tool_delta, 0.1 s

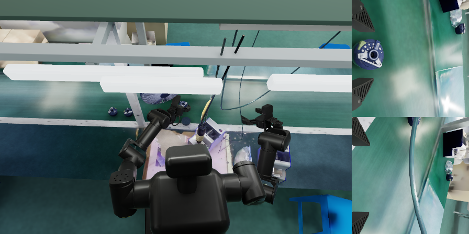R 440 1047 654, -35 57 74, 90 -2 44, 108. L 34 1148 788, 26 64 72, 94 -1 -33, 82. Camera 1204, -1 86 51, 100 1 0

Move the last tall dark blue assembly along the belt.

L500498500501500501501
